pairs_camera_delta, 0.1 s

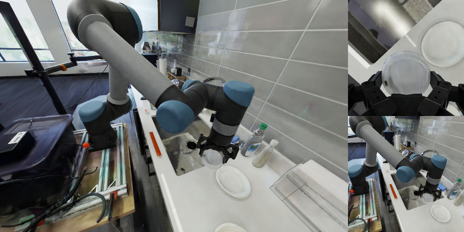R 156 168 471, -6 82 56, 94 24 -25, 79. Camera 565, 5 -83 -56

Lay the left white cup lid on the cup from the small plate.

position x=-42 y=-73 z=+22 rotation rx=+0.1 ry=-2.2 rz=-1.5 grip=-10
